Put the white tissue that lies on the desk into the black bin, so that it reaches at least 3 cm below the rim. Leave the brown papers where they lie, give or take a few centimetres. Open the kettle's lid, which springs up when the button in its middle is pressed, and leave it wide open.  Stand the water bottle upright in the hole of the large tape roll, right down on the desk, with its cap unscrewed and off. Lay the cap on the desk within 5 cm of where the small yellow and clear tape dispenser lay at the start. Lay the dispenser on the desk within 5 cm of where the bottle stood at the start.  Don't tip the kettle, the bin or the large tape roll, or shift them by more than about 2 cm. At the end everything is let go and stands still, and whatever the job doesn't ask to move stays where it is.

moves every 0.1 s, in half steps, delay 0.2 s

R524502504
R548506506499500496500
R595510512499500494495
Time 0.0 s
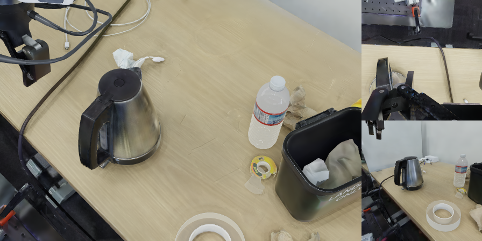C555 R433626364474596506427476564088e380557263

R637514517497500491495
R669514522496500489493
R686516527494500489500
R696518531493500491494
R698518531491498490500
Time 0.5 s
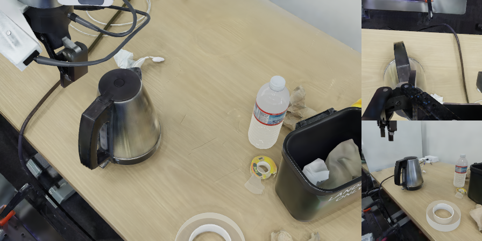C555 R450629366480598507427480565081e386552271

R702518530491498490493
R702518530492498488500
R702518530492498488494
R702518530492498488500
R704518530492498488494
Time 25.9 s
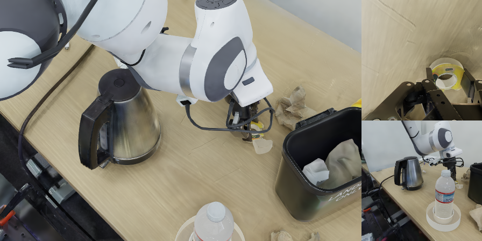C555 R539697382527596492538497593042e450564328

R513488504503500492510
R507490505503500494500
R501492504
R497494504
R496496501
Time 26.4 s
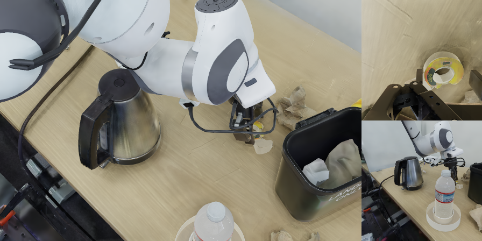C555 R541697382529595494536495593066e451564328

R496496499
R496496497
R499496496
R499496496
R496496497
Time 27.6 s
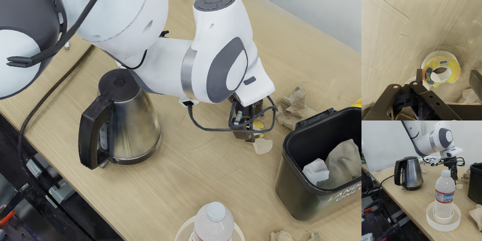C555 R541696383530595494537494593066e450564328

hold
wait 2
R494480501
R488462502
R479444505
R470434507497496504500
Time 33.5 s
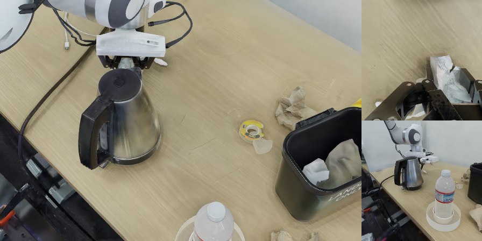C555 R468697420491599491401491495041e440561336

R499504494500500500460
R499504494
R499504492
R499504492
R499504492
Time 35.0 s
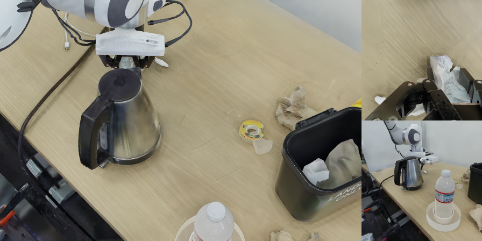C555 R468697420492599492400492495040e439561336

R497504491
R497504491
R497504491
R497504491
R497504491
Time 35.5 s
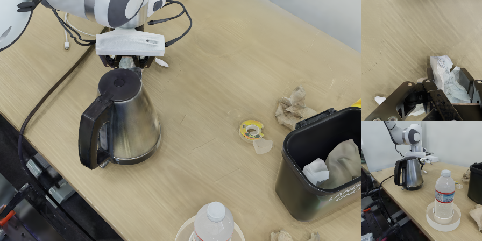C555 R468697420492599492400492495040e439561336

R497504491
R497504491
R497504491
R497504491
R497504491
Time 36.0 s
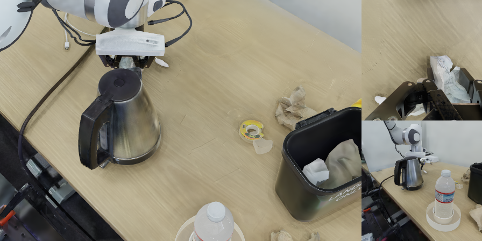C555 R468697420492599492400492495040e439561336

R497504491
R497504491
R497504491
R497504491
R497504491
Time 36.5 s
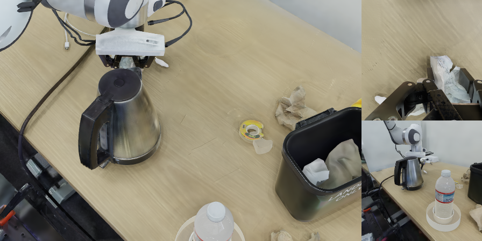C555 R468697420492599492400492495040e439561336

R497504491
R497504491
R497504491
R497504491
R497504491
R497504491
R497504491
R497504491
R499484492
R501462494
R512430492
R518400487500496502490
R546384465500490502490
R570380445501484504490
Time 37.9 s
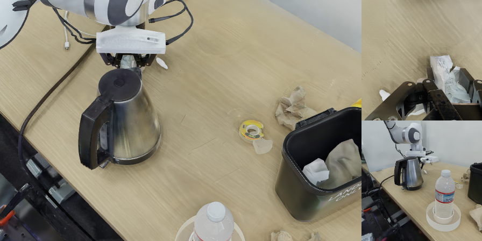C555 R470694420493599492400493495040e438560335

R594386422503480505490
R606392410503476505490
R611398403505474507490
R607402402505472507490
R607402406505472507490
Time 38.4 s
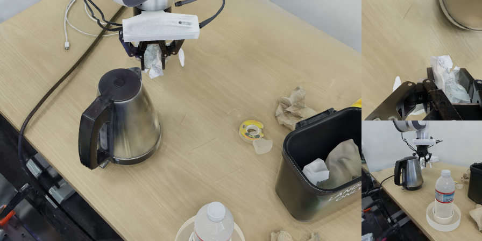C555 R487676409496600493401496487040e433554325

R606402412505470507490
R606402414505470507490
R605404416507470507490
R609410417507470507490
R611416415507470507490
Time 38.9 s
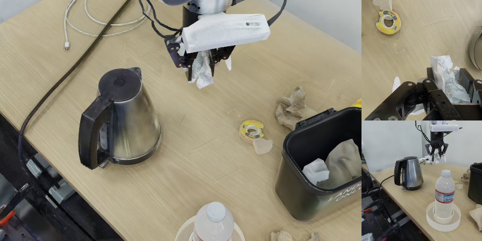C555 R509662391498600493403497474040e431551318

R614426413509470508490
R618436414509470508490
R622448415509470508490
R627458418509470508490
R629466418509470508490
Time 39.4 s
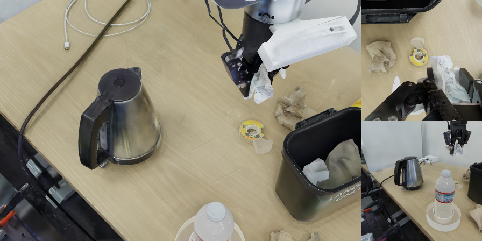C555 R535647368501600495409499458040e435551313

R633470419509468508490
R624484425509472508490
R612494434509474508490
R586520456509480508490
R563540472509484508490
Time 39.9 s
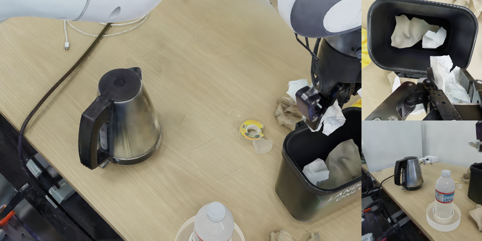C555 R559642348503600496416501446040e446556311

R536550492509488508490
R521552506509490506490
R516562515510490504490
R512572516508492503490
R506586513508492503490
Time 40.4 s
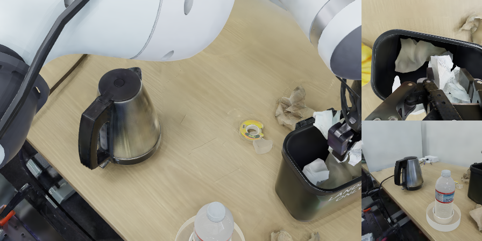C555 R568652340501600497419499442040e455562310

R502594512508494503490
R500578510508494501490
R501560508506494501490
R499530508506494501526
R499508508506494501526
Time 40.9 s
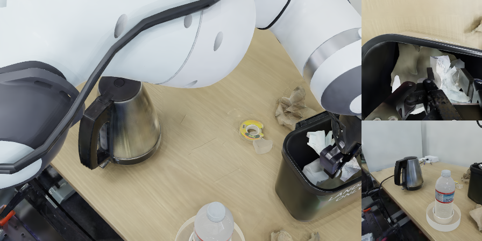C555 R569668341500600498419499441040e460566311

R501496508506494501526
R501492508506494501520
R501492508506494501512
R501492508506494501500
R501492508506496501500
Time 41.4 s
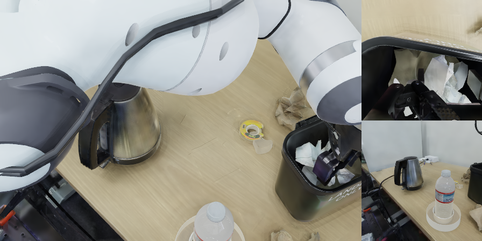C555 R569672341500600498419499441064e461567311

R499492508506498501500
R499492506
R500494502
R500496502
hold
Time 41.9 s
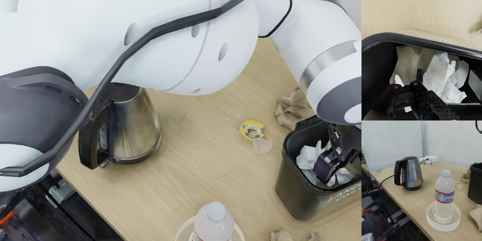C555 R569671342500600500421500439065e461567311

hold
hold
hold
hold
hold
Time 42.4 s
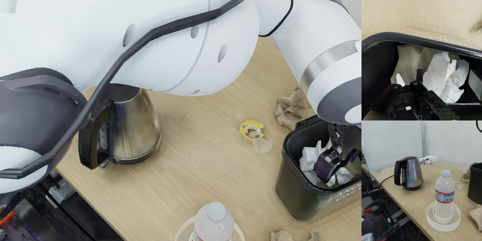C555 R569670342500600501421500439065e461566310

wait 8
R500480500
R500458500
R500422500
R500392500
R489380502500504498500
R481382507500508498500
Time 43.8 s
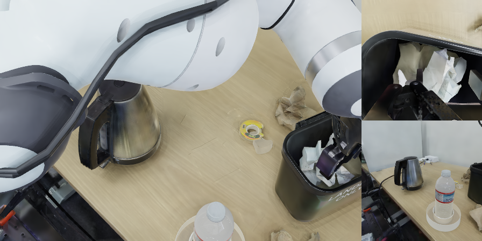C555 R569665342499600500421500439065e460565310

R448410518500522500493
R420438529500536500493
R379460545500554500484
R345472551498566502489
R323474554498574500482
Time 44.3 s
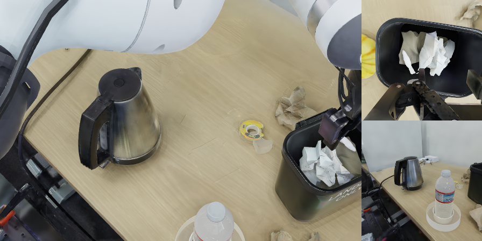C555 R564646345500600502414500448059e451559310

R315474552496578497489
R316476548497580493483
R316480546499580492491
R318486545499580492483
R319490543499582492490
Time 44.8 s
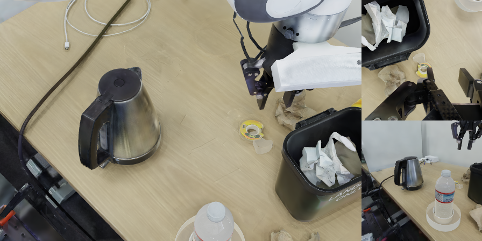C555 R535641358496600500400496491036e431549309

R322496543499582492483
R324500544501582492491
R329504542501580492483
R333506543502580490492
R350514534502572490488
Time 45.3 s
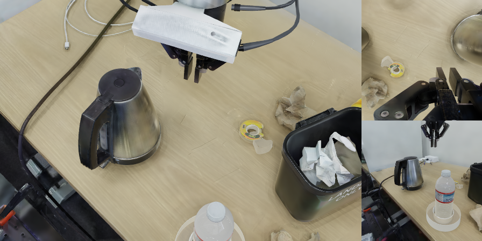C555 R501638371496600499408497540013e408545305

R368522529502564490495
R403538512501544492495
R433550501501530492500
R466554494503518492500
R485552491503512494500
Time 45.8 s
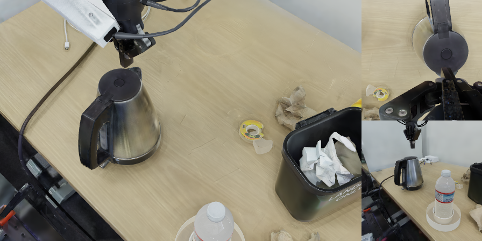C555 R475641379498600499429499570000e391546301

R497542493503508494500
R499532496505506495500
R500524502505504497500
R500522502503504496500
R499522504
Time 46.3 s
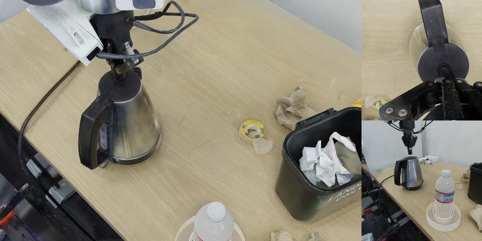C555 R472648378499600499433500574000e389546301

R499524504
R501526504
R501526504
R501522504
R501516504
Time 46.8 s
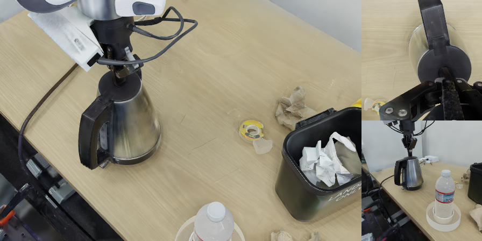C555 R472651378499600499433500574000e389546301

R501514504
R501514504
R501514504
R501514504
R500514502
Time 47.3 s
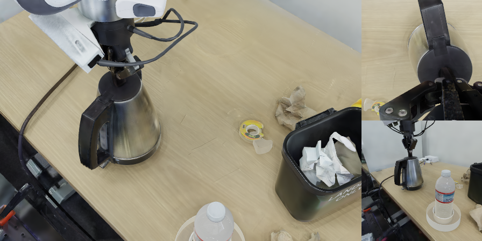C555 R472651378499600499433500574000e390546301

R500514502
R498514500
R496514497
R497514495
R495514495
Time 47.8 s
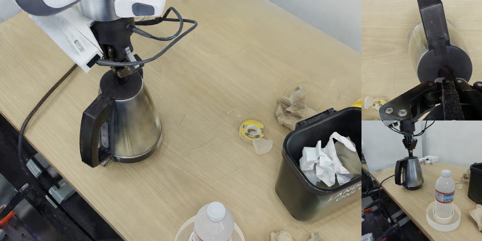C555 R472651379500600500434500575000e389546301

R495494495
R495474495
R495438495
R495402493
R497370493
R497352491
R503362484500504500500
R508376475498510500500
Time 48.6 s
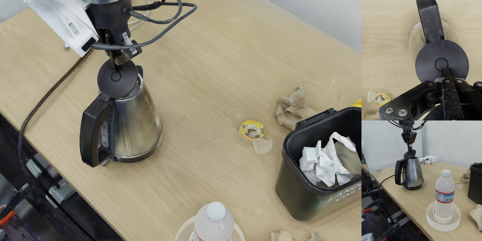C555 R472641380501600501434500575000e387546299

R522414451498528502514
R536444429495542503506
R557472398495564503512
R571486378493578503500
R578494363494590501515
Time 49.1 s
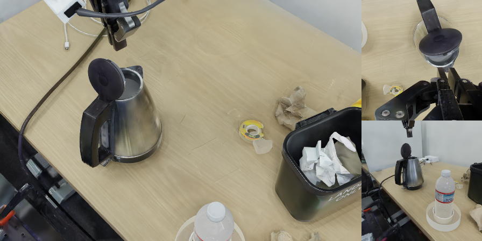C555 R475625375501600503446498584009e383547296

R575500354496596501508
R573506352496598501514
R573510354496600499508
R574518358496600499515
R575524365496600499508
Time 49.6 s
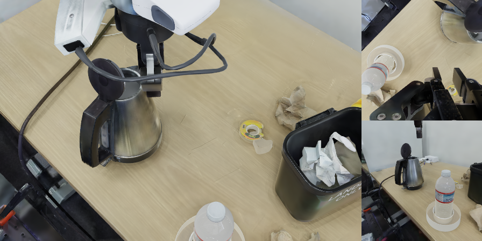C555 R491627353499600501502499600027e383547300

R577534369496600499515
R576542373496598499508
R570544386496588501512
R561542399498578502505
R548530421498560502507
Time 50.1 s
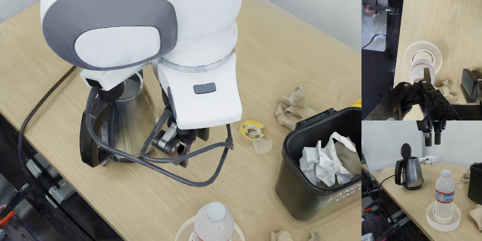C555 R504633331501600501557499582048e387547304

R537520437498546502500
R523504459496528501500
R514494474496514499500
R509486481496506499500
R509482483
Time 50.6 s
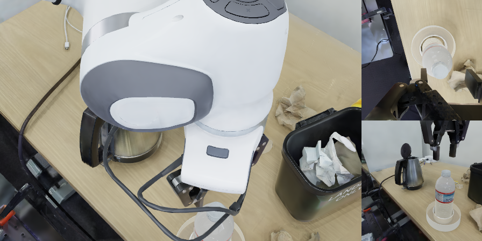C555 R512642318500600501584500554056e396545305

R507484483
R507484483
R507484485
R502488488
R499492494
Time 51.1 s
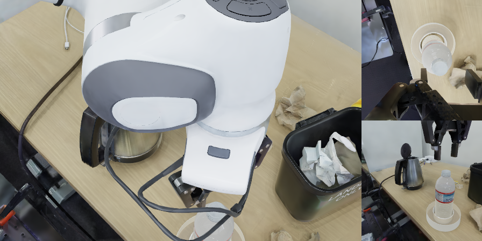C555 R513641317501600500585500552056e396545305

R494496497
R494500501
R496500501
hold
hold
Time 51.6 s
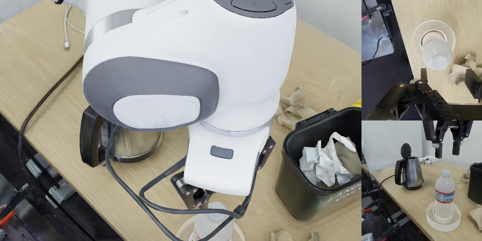C555 R514640316500600499585500552056e396545305

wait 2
R502518500
R505536497
R505556497
R507570497
R505572497
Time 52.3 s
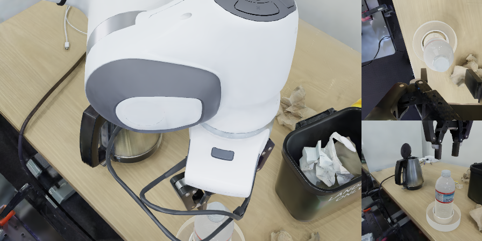C555 R513641316499600499585501552056e397545305

R504566499
R502544500
R502526500
R502514502499500494500
R502510502499500494500
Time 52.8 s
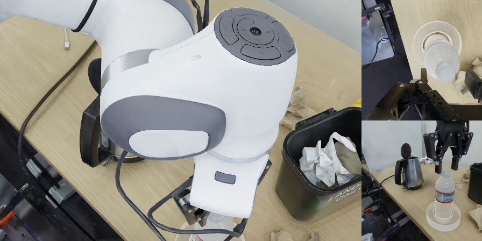C555 R514651315497600500585503552056e402544305

R502510502499500494500
R500508502
R497504504
R495500503
R495498503
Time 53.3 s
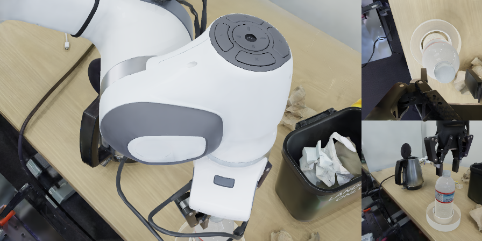C555 R515653315499600500585501552056e402544305

R498496502
hold
hold
hold
hold
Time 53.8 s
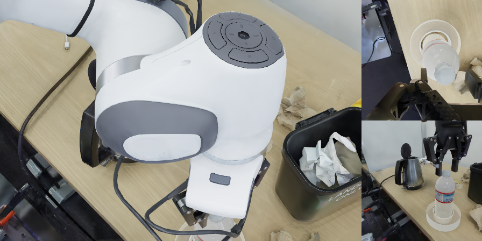C555 R514653315500600499585500552056e401544305

hold
R500502500500500500460
R500502500500500500460
R500500500500500500460
R500500500500500500460
R500500500500500500465
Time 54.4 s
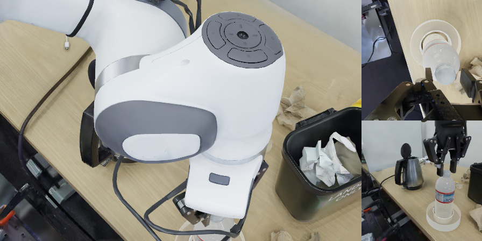C555 R514653315500600499585500552039e401544305

R500500500500500500472
R500500500500500500473
R500500500500500500473
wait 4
R500508500
R500518500
R500518500502480500490
R500518500502460500490
R498518500502424502490
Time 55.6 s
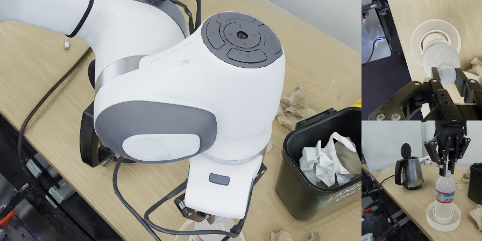C555 R514653315500600499585500553027e401544305

R498518498502400502490
R498518498502384502490
R498518498502376502490
R498518498502374502490
R498518498501372504490
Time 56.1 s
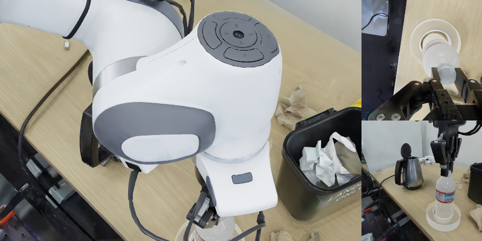C555 R514653316501600499549500587027e401544303

R498516498501372504490
R498514498499372504490
R499512496499370504490
R499508496499370504490
R499506496501370504490
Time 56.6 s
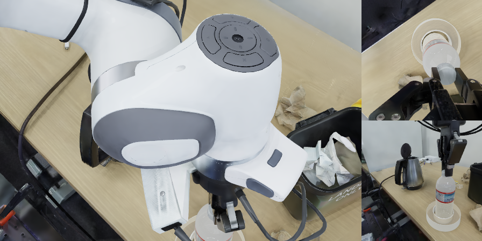C555 R514653316502600499471501596027e401544300

R499504496501372506490
R497502493499388506490
R497500493499404506490
R497494493499436506490
R497486493499462506490
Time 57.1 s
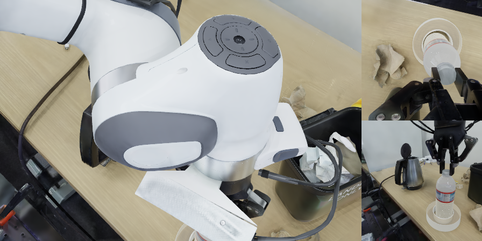C555 R514652316503600500413502549027e402544297

R497472491501480506490
R499458492501488506490
R499450492501492504490
R501450494501492504490
R501462494502494502490
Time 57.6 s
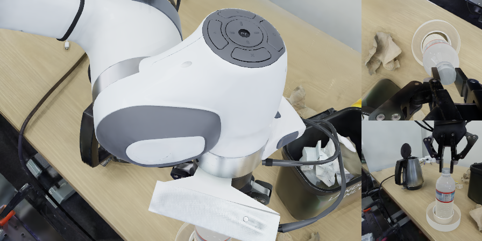C555 R513651316502600500405502532027e402544296

R501474494502494502490
R501484494501494504490
R501488494501494504490
R501488494501494504490
R503488494501494504490
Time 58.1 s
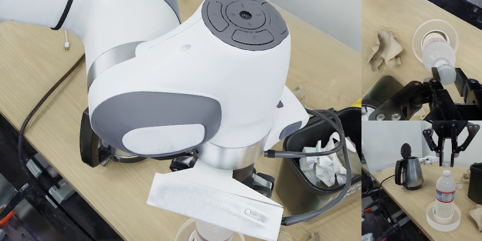C555 R513646316502600500405502532027e399544296

R503490494
R505494497
hold
hold
R502504502
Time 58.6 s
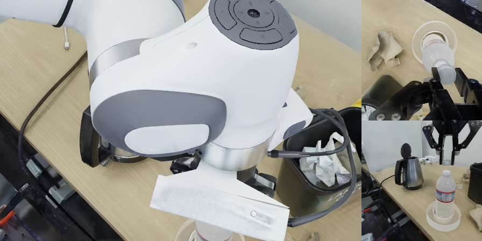C555 R513644314500600500404500530027e400544295

R502504502
hold
hold
hold
hold
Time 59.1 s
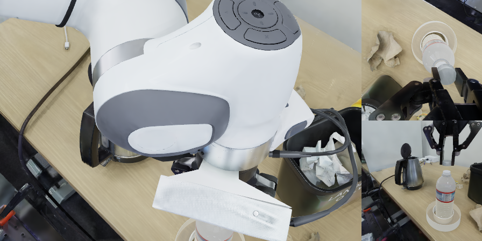C555 R513645315500600500404500529027e400544295

hold
R506494515500512498490
R512490528499524496490
R520488552499548494490
R529490572499566492490
R538510589502582490490
R544528599502592488490
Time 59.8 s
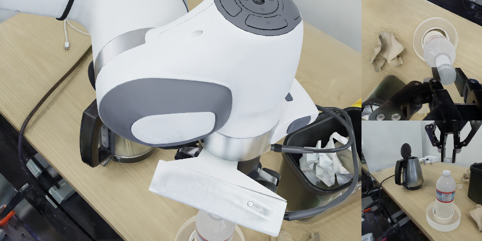C555 R514643318501600500409501541027e401544296

R548554599504598488490
R549570597506602491490
R551582594506604491490
R554588590508604491490
R557606586506602491490
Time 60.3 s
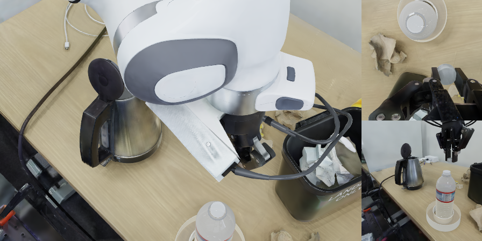C555 R521649336506600499446504584027e409544301

R559622583506598491490
R557638570506582491490
R555650562505566493490
R547640544503544494490
R539624533503526494490
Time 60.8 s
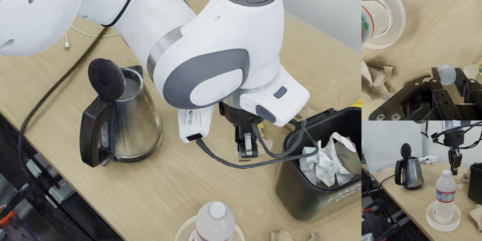C555 R529669351510599498502502600027e428548308

R531594521503516494490
R524570512503510496490
R519552507501506496490
R517542505501504494490
R513536506501504494490
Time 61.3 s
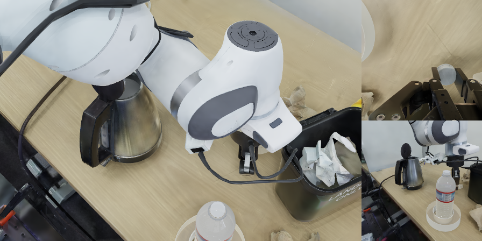C555 R534691356510600498516501599027e444555313

R511534506501504494490
R507522505
R507512507
R505502507
R505498507
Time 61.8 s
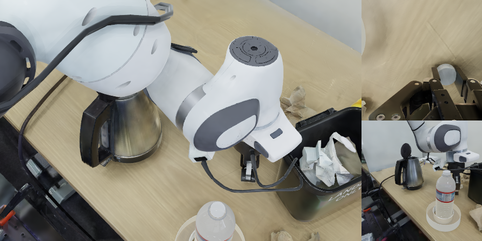C555 R535697355510599497516501599027e449558315

R503498505
R501498504
hold
hold
R496502499
